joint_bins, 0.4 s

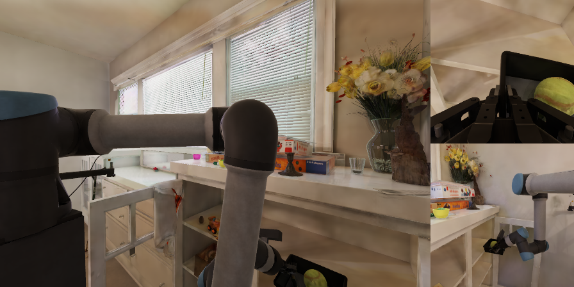R joints -241 -1 99 -234 -63 -42, 502 -407 -297, 70 -35 -62, -24 -94 25, 8. Camera -119 -448 148, 90 44 -3, 44 -90 -1

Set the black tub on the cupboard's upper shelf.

152 139 72 167 108 145 0
